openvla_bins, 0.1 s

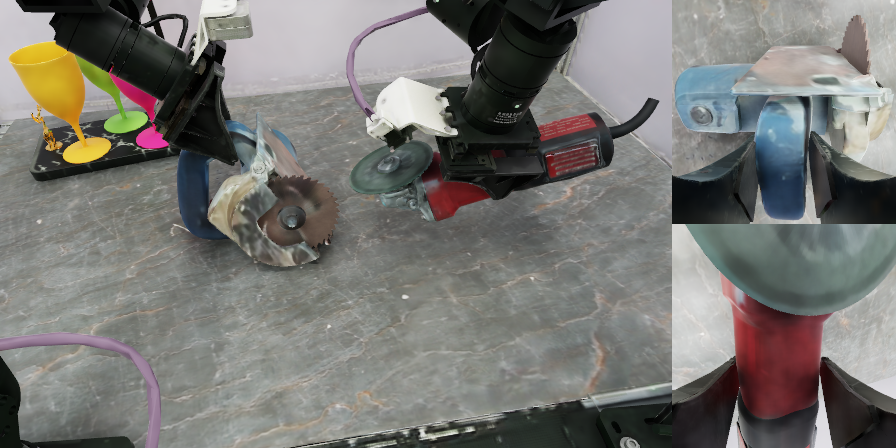R 173 -65 528, -12 51 85, -11 -86 49, 62. L -128 -101 550, 77 38 52, 15 68 -72, 38. Camera 441, -4 -73 -68

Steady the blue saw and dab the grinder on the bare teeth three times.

130 128 127 129 128 128 61 128 128 128 128 128 128 0
